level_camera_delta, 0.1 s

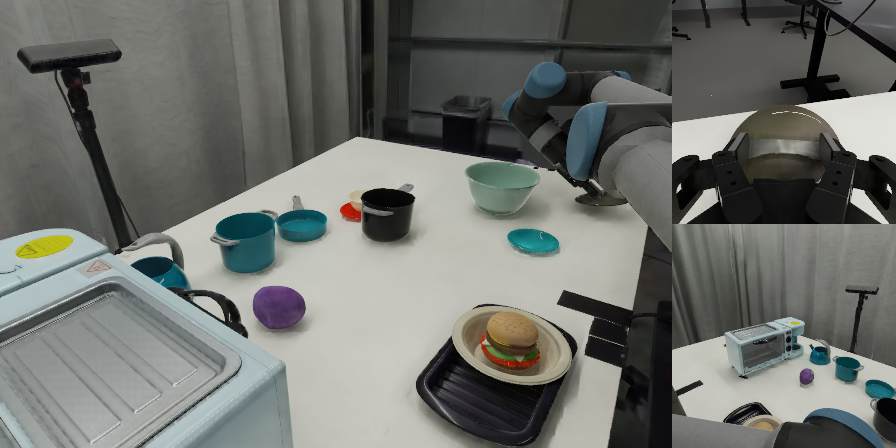R 598 433 980, 53 53 -66, -76 -6 -65, 61. Camera 491, -1 46 89, 100 3 0

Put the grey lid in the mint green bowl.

R446441513489466494489
